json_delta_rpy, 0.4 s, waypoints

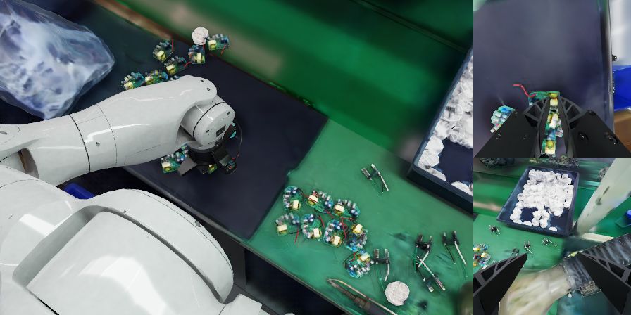R 357 -316 229, 53 14 -83, 25 -97 -1, 89. L 253 355 22, 0 0 -100, -98 20 0, 18. Camera 39 141 805, 31 20 -93, 55 -83 0

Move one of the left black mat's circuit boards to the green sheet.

{"left": {"position": {"x": 3.2, "y": -4.0, "z": 20.7}, "rotation": {"roll": -0.1, "pitch": 0.2, "yaw": 0.4}, "grip": 0.00}}
